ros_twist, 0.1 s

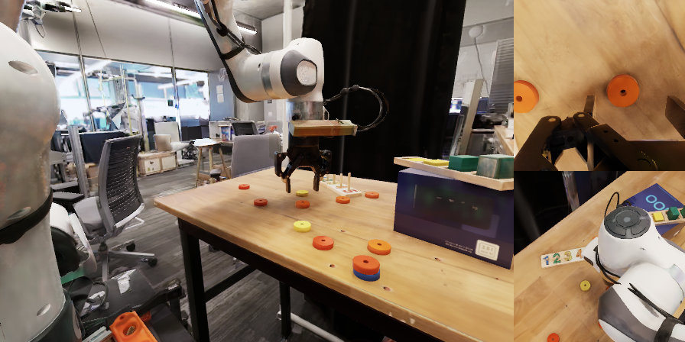R 548 93 44, -2 0 -100, -85 52 1, 66. Camera 62 -304 232, 63 75 -21, 76 -65 -3

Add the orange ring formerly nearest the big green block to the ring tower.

twist: {linear: {x: 0.000, y: 0.000, z: -0.037}, angular: {x: 0.00, y: 0.00, z: 0.00}}
gripper: {position: 0.066}
